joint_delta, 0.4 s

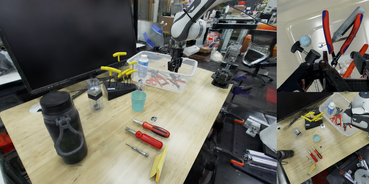R joints -16 24 -6 -120 5 140 -18, 525 -218 67, -6 1 -100, 17 99 0, 50. Camera 293 569 434, 44 -71 -55, -83 -55 5

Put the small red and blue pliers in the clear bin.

R508314479451471392506500
